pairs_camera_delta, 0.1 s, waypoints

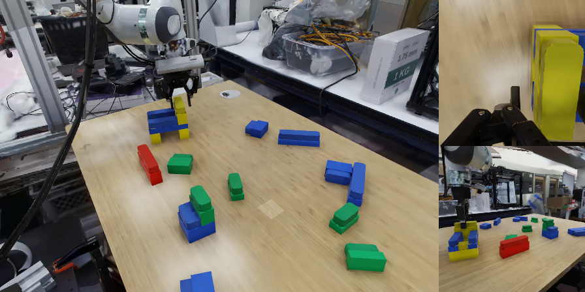R -130 -140 952, 5 82 57, -97 19 -18, 53. Camera 512, -5 -83 -56

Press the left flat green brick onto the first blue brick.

position x=+9 y=-21 z=-51 rotation rx=-0.9 ry=-0.2 rz=+0.9 grip=+14
